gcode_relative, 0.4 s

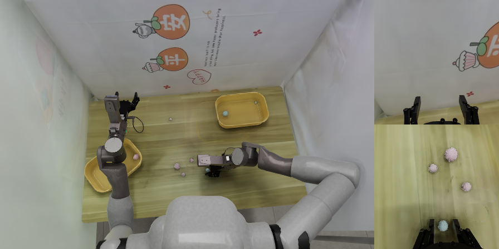R 298 -79 20, 4 50 -86, 100 -8 0, 33. L 576 236 276, 97 -12 -23, -13 -99 0, 70. Camera 43 16 1201, 38 -2 -92, -8 -100 -2

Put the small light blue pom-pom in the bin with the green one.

T1 G91 G1 X0.2 Y0.2 Z-2.0 A-0.5 B0.0 C-0.1 S0.0
